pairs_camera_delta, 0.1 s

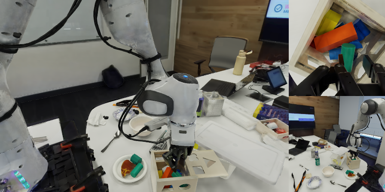R 122 255 633, 2 89 45, 81 -28 52, 38. Camera 651, 0 -89 -45

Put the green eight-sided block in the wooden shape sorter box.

position x=-25 y=-55 z=-13 rotation rx=+0.2 ry=-3.2 rz=-0.1 grip=+13
